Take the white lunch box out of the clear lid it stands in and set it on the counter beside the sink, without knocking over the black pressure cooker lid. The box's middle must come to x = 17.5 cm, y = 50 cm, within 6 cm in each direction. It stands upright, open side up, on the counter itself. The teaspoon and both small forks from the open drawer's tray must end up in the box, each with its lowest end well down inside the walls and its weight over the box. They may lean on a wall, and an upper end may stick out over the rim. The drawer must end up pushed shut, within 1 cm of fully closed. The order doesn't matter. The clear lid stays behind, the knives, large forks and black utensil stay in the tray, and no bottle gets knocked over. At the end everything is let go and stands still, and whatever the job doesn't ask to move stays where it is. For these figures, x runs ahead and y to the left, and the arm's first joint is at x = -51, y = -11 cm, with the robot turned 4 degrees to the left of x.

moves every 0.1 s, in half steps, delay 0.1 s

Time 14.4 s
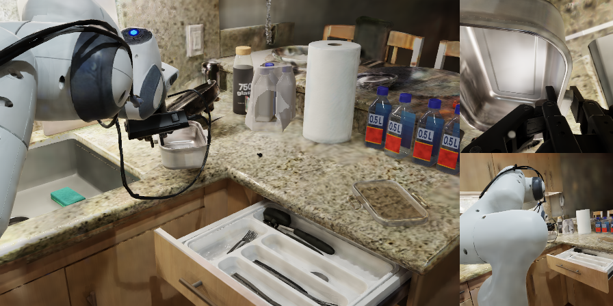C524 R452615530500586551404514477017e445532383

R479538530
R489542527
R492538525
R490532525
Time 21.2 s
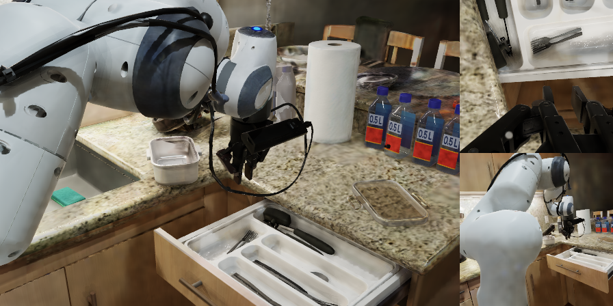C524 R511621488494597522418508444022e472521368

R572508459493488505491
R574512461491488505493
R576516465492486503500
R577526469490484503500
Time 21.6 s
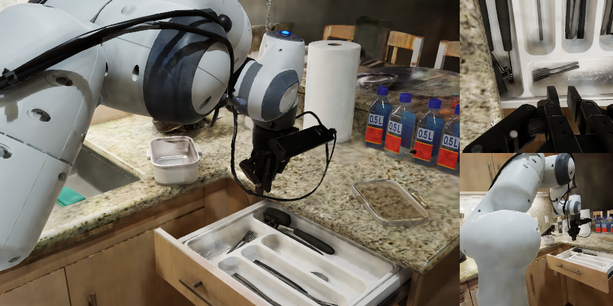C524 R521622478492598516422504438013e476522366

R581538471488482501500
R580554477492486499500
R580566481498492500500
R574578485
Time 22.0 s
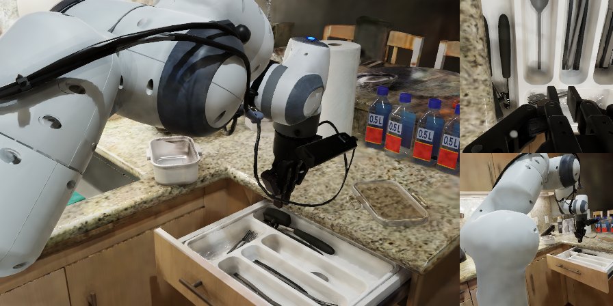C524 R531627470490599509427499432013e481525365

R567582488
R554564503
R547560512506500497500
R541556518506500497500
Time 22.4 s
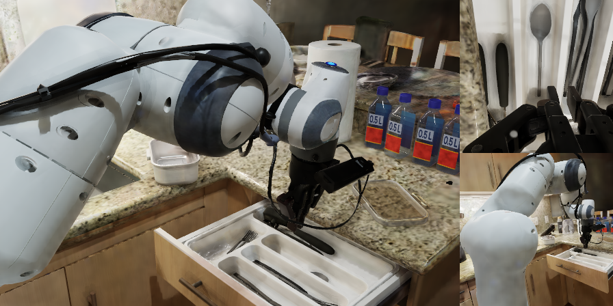C524 R536637465488599507427496432013e484529365

R538554520507502495500
R538548520507502495500
R536546521507502495500
R534540521507500495500
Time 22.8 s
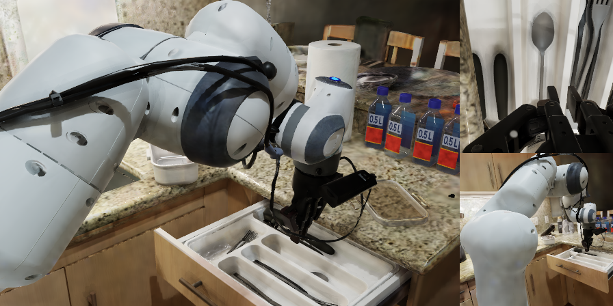C524 R537643464488599507427496432013e486531366

R534536523507500495500
R532534523507502495500
R532532523509502495500
R532532523509502495500
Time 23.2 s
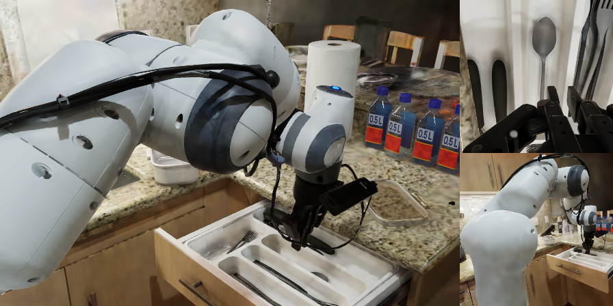C524 R538647463489599507427496431013e487533366

R532532521507502495500
R530526521506502497500
R528520523506502497500
R528516525507500495500
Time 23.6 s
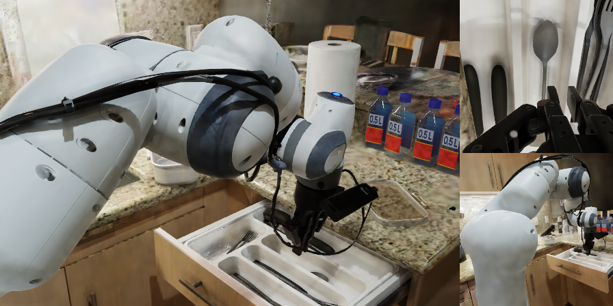C524 R539649463488599507427496432013e487534366

R528512525507500495500
R528512525507502495500
R528512525507502495500
R524512522506502497500
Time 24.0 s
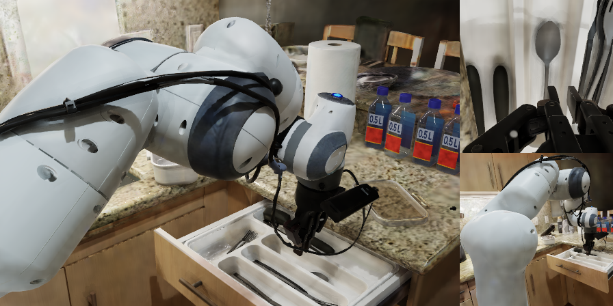C524 R540649464489599508427498432013e488536367

R516510518
R509506513
R501500508
R498496504
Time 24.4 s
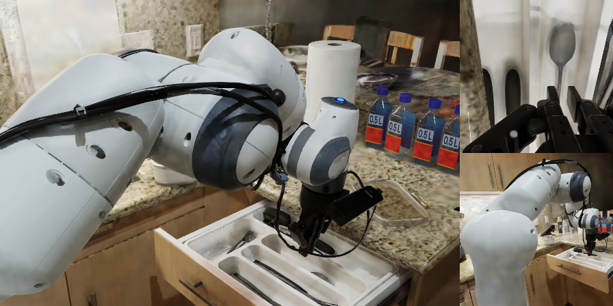C524 R543651466491599510427500432013e488538368

R496494502
R496496498
R496496496
R496498496
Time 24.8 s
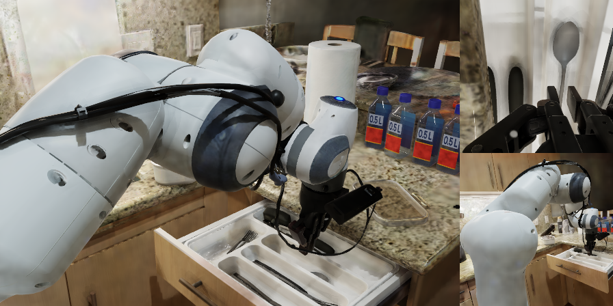C524 R543651466491599510427501432013e488538368

R494498495
R494498495
R494498495
R496498496
R496498496
R497498494
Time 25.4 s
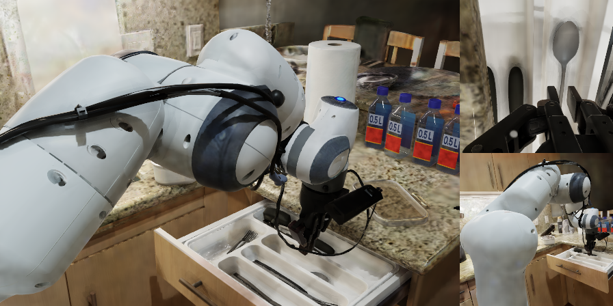C524 R542651467491599511427500432013e488539368

R491518493
R487534493
R486544495
R490542501
R495540506
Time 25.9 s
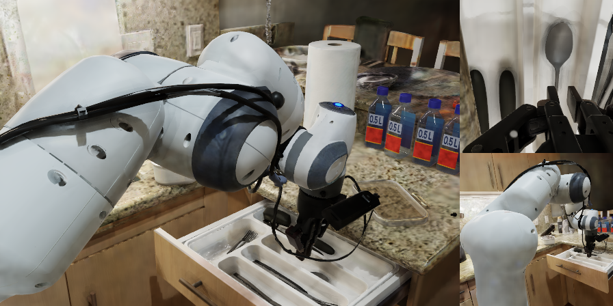C524 R540655465489599509427498432013e488539368

R501536508
R505534509
R505530509
R507530511
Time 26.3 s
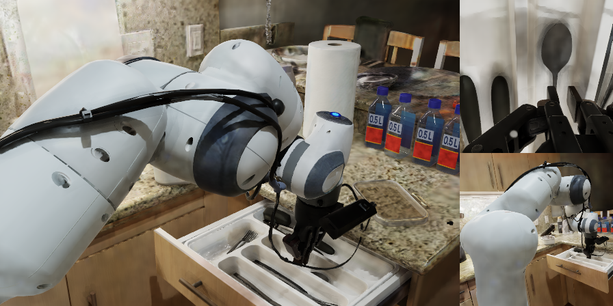C524 R539659464489599509427498432013e488541369

R507530511
R507528513
R507522513
R507520513
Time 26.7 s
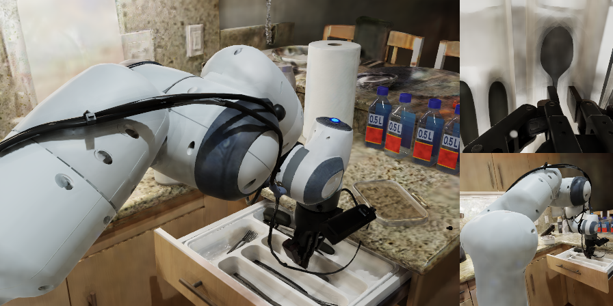C524 R539661464489599509427498432013e489542369

R507520513
R507520513
R507520513
R507520513
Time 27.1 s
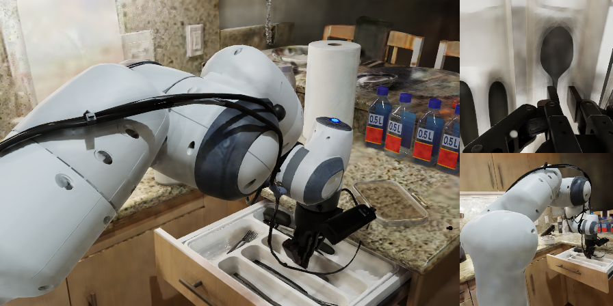C524 R540661464489599509427499432013e489542369

R505518511
R503518506
R500516504
R500516502
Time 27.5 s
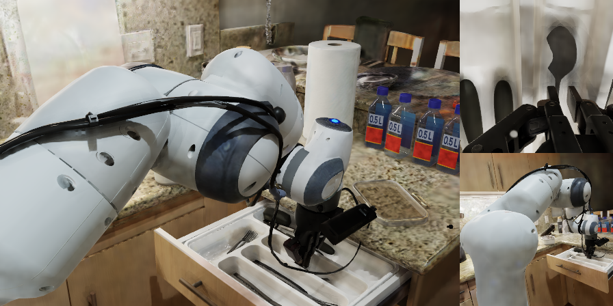C524 R540661466490599511427500432013e489543369

R500516502
R498516500
R500510502
R504502502
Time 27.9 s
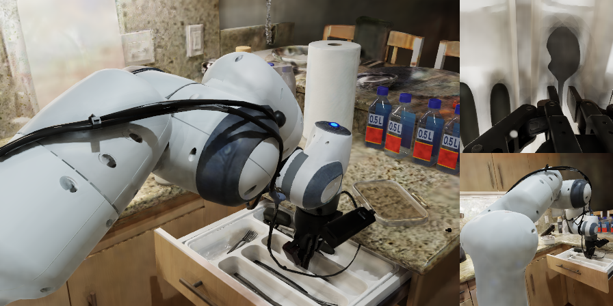C524 R540663465490599510427500432013e489544370

hold
hold
hold
hold
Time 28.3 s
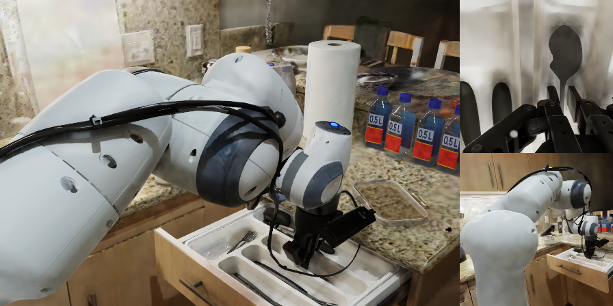C524 R540663466490599511427500432013e489544370

hold
R502502498498498500487
R500502498498498500487
R500502496498498500490
R499502494498498500493
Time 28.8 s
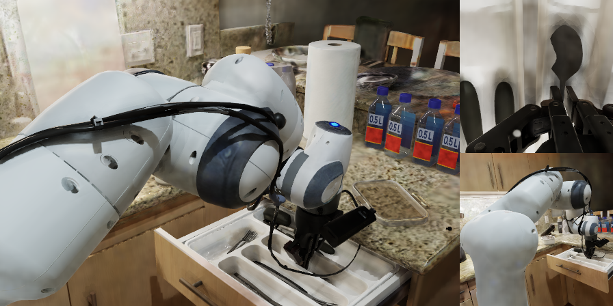C524 R540663466490599511427500432007e489544370

R499502494498498500493
R499502494498498500493
R499502494
R499502494
R499502494
R499502494
R499452494
R496404496
R481362510500504500493
R462326525504508502493
R458352518502510502493
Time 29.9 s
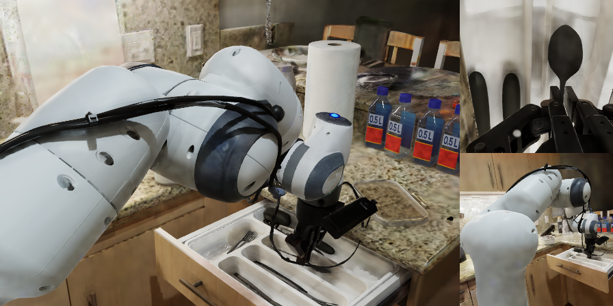C524 R541653469492599512427503431007e488540369

R442376519502512504493
R434402516503514506493
R428412521503516506493
R425410527505518507493
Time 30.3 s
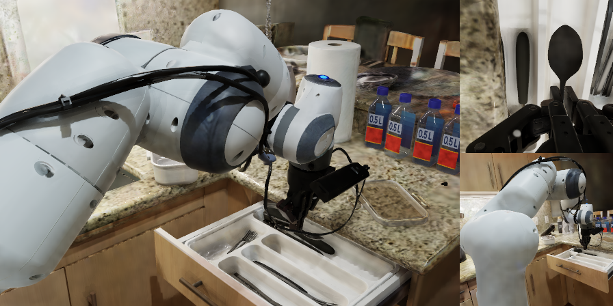C524 R535640475493599515425505434007e484533369

R425404531507520507493
R425398533509520507493
R427398533509520507493
R426402535509520507493
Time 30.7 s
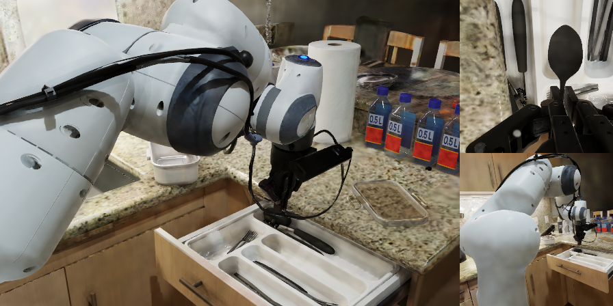C524 R527630483494598519421507439007e479529369

R426408537509520507493
R424412539511520507493
R422418543511520507493
R421422547512520505493
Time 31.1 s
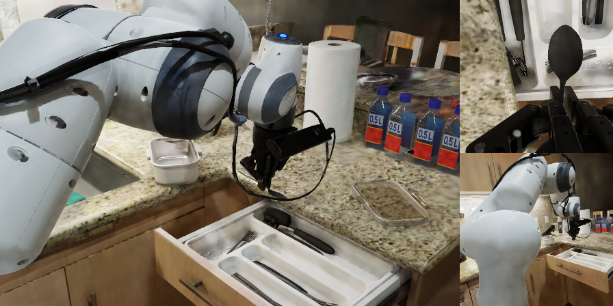C524 R518621490495597523417509445007e475526370

R419430551512520505493
R421434555514520505493
R422440557514522505493
R426446559514522505493
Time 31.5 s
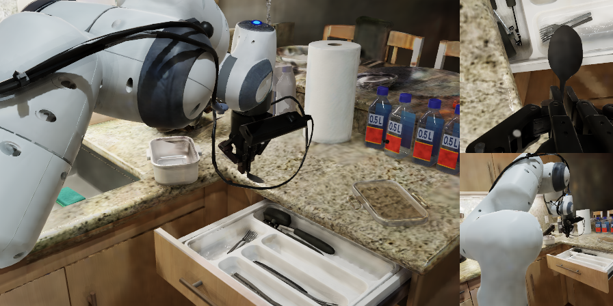C524 R506616499496596528413510451007e470525372

R428452562514522505493
R430458564514522503493
R434466566512522503493
R433474570512522501493
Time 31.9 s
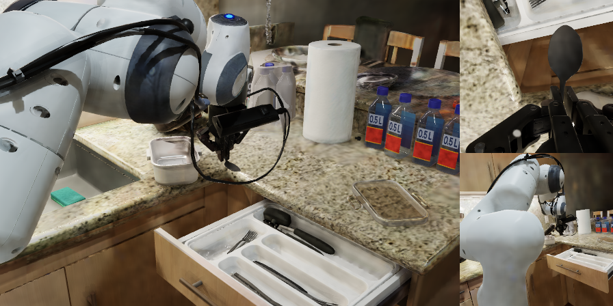C524 R494613508497594534409511459007e465526374

R437480572512522501493
R439482575512520499493
R439482575512520499493
R441480577514520499493
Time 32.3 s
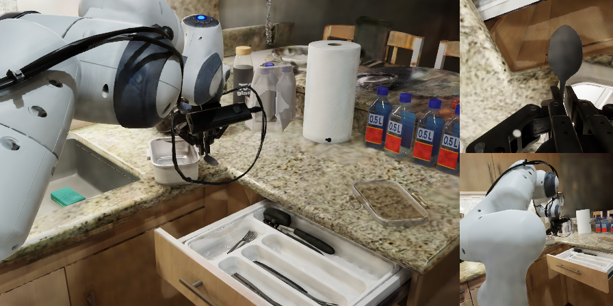C524 R483614518499593538407513466007e460530379

R445478575514520501493
R451478568512520501493
R462478559510518501493
R473476550510516501493
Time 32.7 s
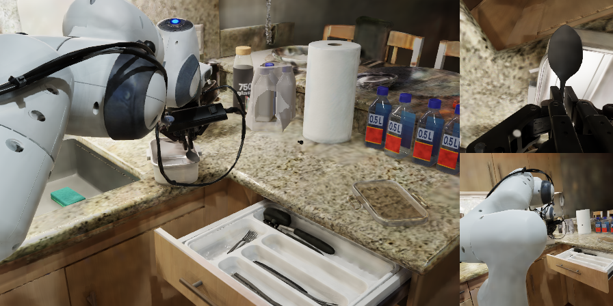C524 R473614527501591542405514473007e455536383

R482474543508514501493
R489474535508512501493
R491474529506510501493
R494474524506510501493
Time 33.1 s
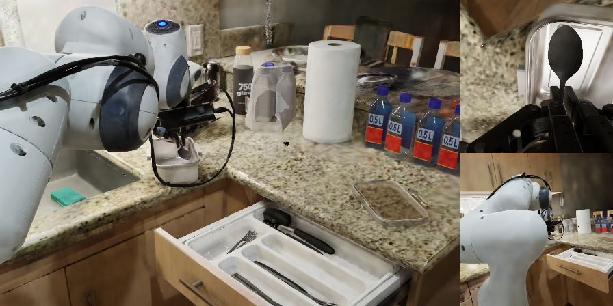C524 R469615532503590545404514477007e452541386

R494474522504510500493
R492474519504510500493
R492474517504510500493
R495474514502508500493
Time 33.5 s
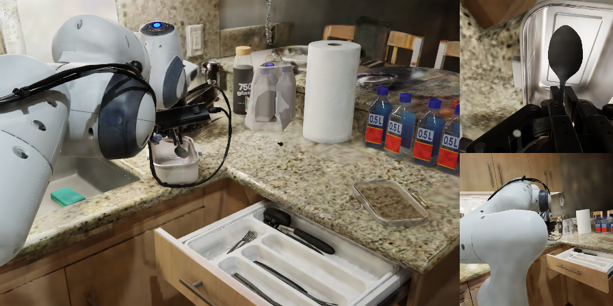C524 R467615534504589546404515478007e451544387

R499474510502508502493
R504474504500508502493
R508474501500508502493
R508474499500508502493
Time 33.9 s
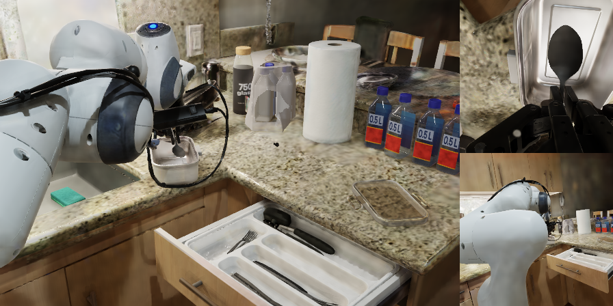C524 R467615536504588547403515479007e451545387

R506474497500506502493
R504476496
R503482494
R501488492
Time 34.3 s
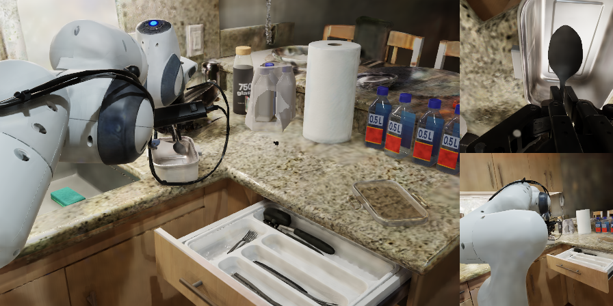C524 R467612536504588547403515482007e451545387

R501494492
R501498494
R501502494
R501504494
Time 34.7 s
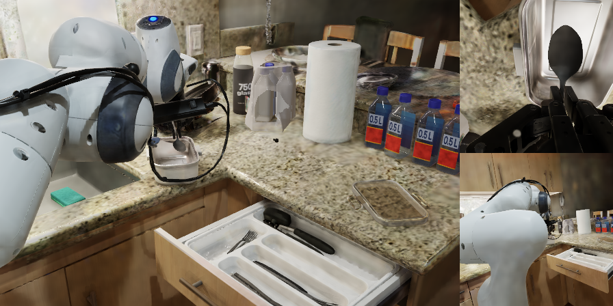C524 R467611536505588547403515482007e451545387

R501504494
R500502496
hold
hold
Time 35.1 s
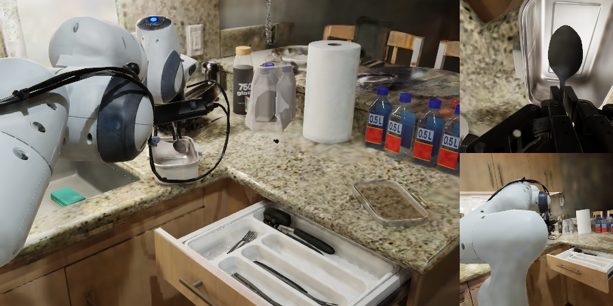C524 R467612535505588546403515482007e451544387

hold
hold
hold
hold
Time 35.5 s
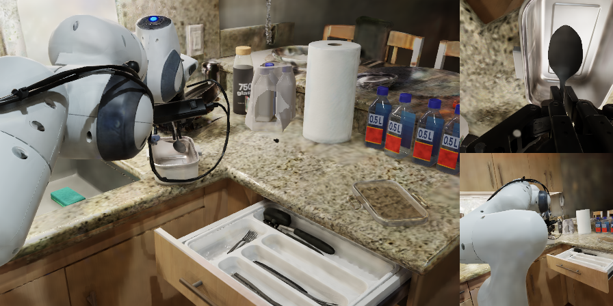C524 R467611535505589546403514482007e451544387

R500528502
R502550502500502500493
R502556504
R503558508
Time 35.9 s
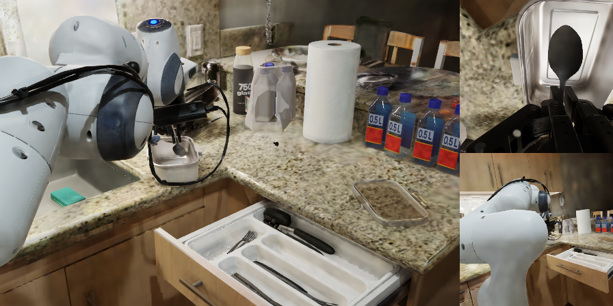C524 R467617533504590544403514481007e451545387

R505556514506502501493
R505550514506504501493
R504542516506504501493
R504534516506504501493
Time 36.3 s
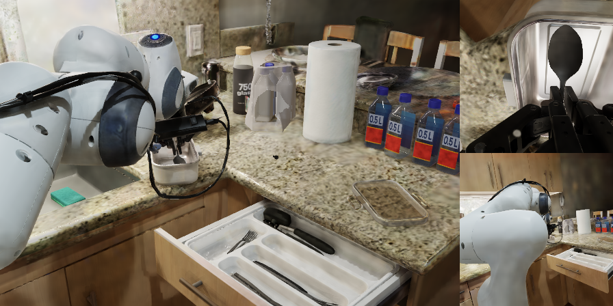C524 R467623533504590544403513482007e451547388

R504528516506502499493
R504526516506502499493
R504524516506502499493
R504520516506502499493
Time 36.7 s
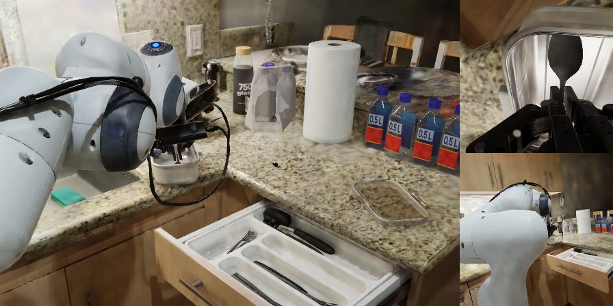C524 R467626533504590544403513482007e451548388

R504518516506502499493
R502516516506502499493
R502514516506502499493
R502512516506502499493
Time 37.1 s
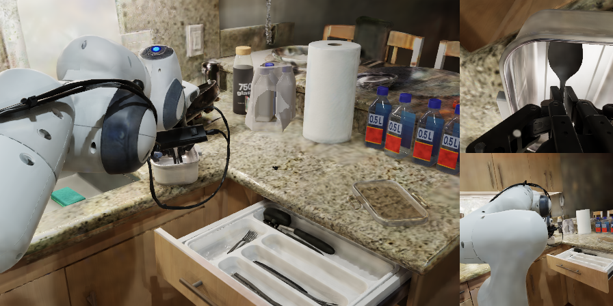C524 R468628533504590544403513482007e451549388

R502510516506502501514
R502510516506502501511
R502508516506502501511
R502508516
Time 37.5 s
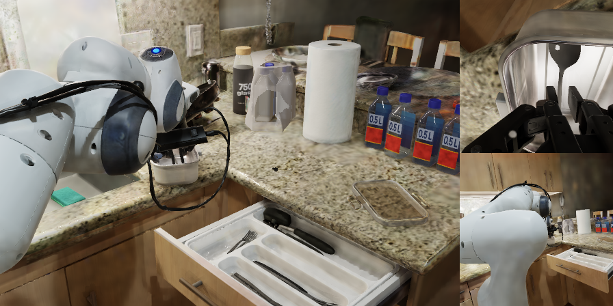C524 R468628534504589545402514483018e451550389

R503506512
R503502510
R501498508
R499496506
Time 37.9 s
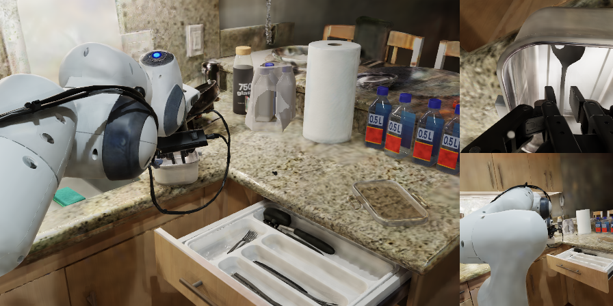C524 R468629535505588546402514483018e451552389

R500496502
hold
R496500496
R496502496
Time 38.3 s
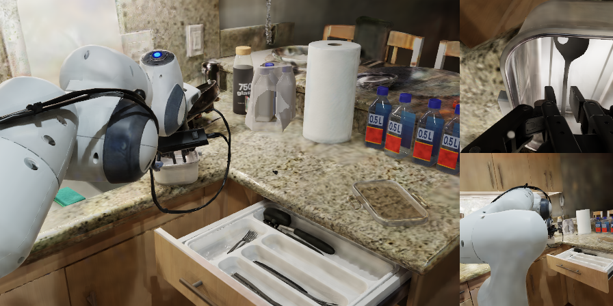C524 R468629536505588547402514483018e451552389

R496502496
R498502496
R498502496
R500502496
R500502496
R500502496
R498500496
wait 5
R500450498
R500400498
R520372476496512504505
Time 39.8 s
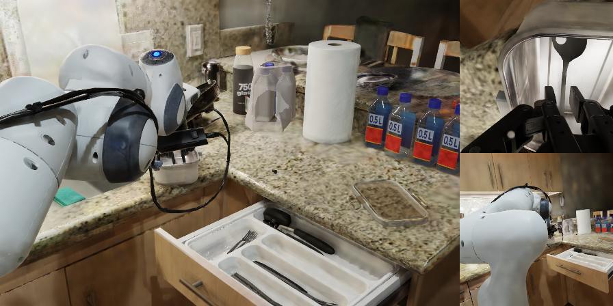C524 R468626536505588547402514483018e451550388

R539364451489524505505
R555408427485532509500
R563458411483538512500
R561498405483540514500
